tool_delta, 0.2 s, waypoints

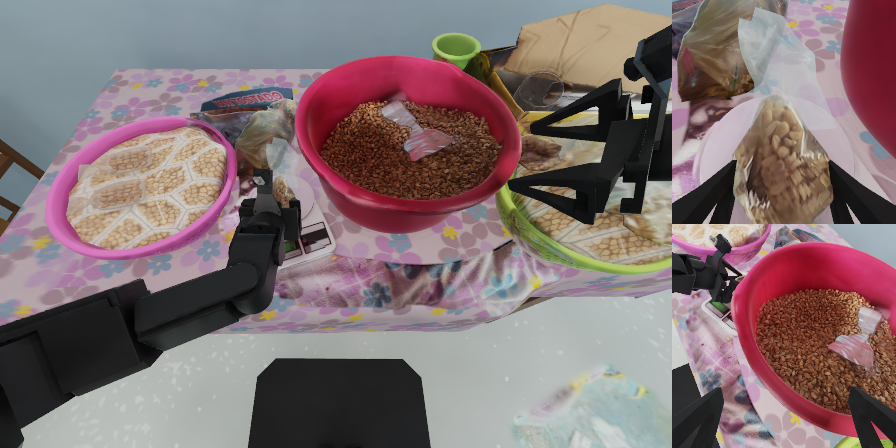R 224 222 222, -65 59 49, 50 -16 85, 85. L -113 461 324, 2 47 88, 100 0 -3, 58. Base. Camera 529, 1 86 51, 100 -1 0

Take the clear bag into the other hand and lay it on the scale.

R500500500500500500501 L495500505500500500495 B500500500
